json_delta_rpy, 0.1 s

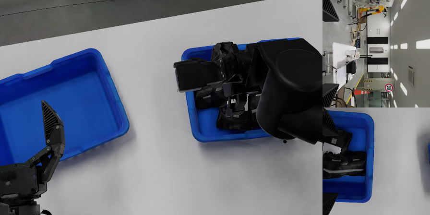R 490 -116 152, 24 7 -97, 97 -2 24, 97. L 453 261 364, 99 -3 10, -3 -100 -1, 104. Camera 210 65 921, 31 -6 -95, -19 -98 0

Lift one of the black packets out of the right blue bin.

{"right": {"position": {"x": 6.0, "y": -2.1, "z": -14.3}, "rotation": {"roll": -1.0, "pitch": 0.3, "yaw": -0.4}, "grip": 0.94}, "left": {"position": {"x": -3.3, "y": -5.2, "z": -6.0}, "rotation": {"roll": -0.4, "pitch": 0.9, "yaw": -1.8}, "grip": 0.92}}
